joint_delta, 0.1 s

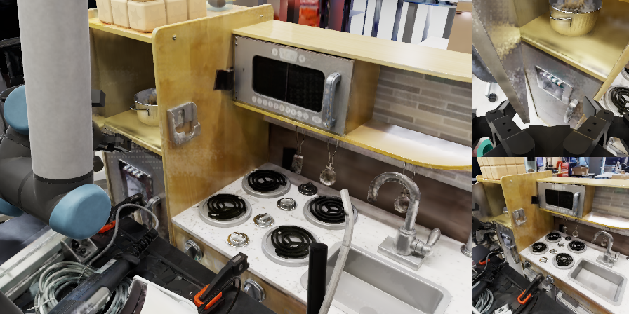R joints -172 -56 155 -235 -67 -21, 373 284 224, 60 48 -64, 62 -78 0, 85. Camera -23 -475 656, 63 60 -49, 69 -73 0

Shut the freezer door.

R451513448524461541501
